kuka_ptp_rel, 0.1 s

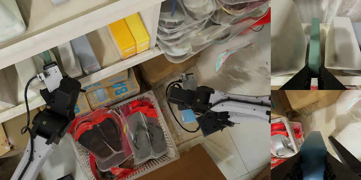R joints 52 66 28 -46 10 65, 126 -259 357, 20 -4 -98, -24 -97 -1, 30. L joints -47 88 80 -41 -36 -33, 346 143 588, 79 0 -61, -1 -100 -2, 12. Camera 56 -10 1558, 15 -6 -99, -40 -92 0

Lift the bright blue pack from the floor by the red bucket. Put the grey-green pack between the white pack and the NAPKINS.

R: GRIP(0.3)
L: PTP_REL {A1 0.01, A2 0.07, A3 0.00, A4 0.01, A5 0.07, A6 0.04}
L: GRIP(34.5)
